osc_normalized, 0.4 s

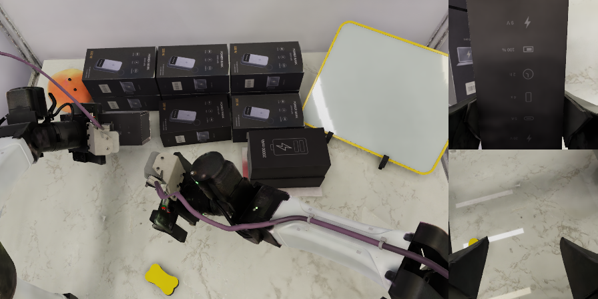R 226 124 159, 20 87 -45, 97 -23 -3, 86. L 416 288 133, 50 -59 -64, -80 -2 -60, 74. Camera -14 -11 850, 46 2 -89, 1 -100 -2

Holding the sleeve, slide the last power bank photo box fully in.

[-0.001, -0.001, -0.002, -0.005, 0.001, 0.001, -1.00, 0.088, -0.045, -0.293, -0.011, 0.002, -0.004, -0.68]
